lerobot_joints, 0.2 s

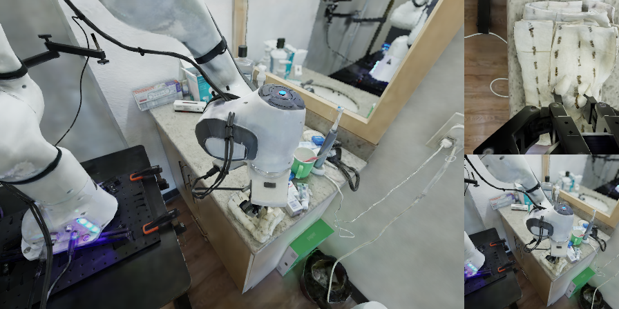R joints -4 14 -26 -141 16 155 38, 417 -256 41, 4 0 -100, 99 13 4, 26. Camera 207 -445 518, 37 61 -70, 86 -51 1
{"j1.pos": -3.7, "j2.pos": 13.9, "j3.pos": -26.4, "j4.pos": -140.7, "j5.pos": 15.9, "j6.pos": 154.9, "j7.pos": 38.1, "grip.pos": 30}

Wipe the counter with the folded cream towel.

{"j1.pos": -2.3, "j2.pos": 18.4, "j3.pos": -26.4, "j4.pos": -136.9, "j5.pos": 16.1, "j6.pos": 153.0, "j7.pos": 44.4, "grip.pos": 30}
